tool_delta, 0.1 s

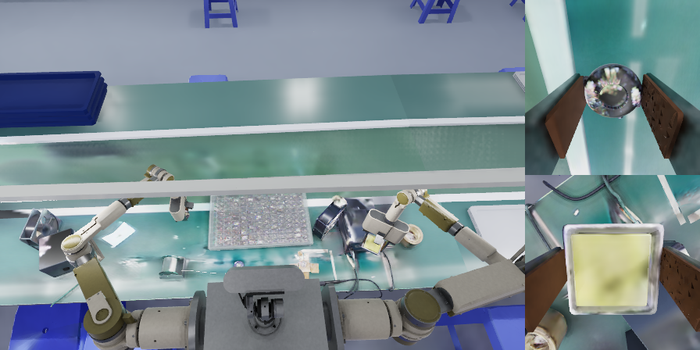R 456 1222 452, -10 98 -19, -88 0 48, 71. L -366 1300 626, 0 100 0, 3 0 -100, 44. Camera 1372, 0 84 54, 100 0 0

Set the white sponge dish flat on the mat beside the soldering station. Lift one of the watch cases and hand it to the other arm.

R506488502500500500496 L500500500500500500496
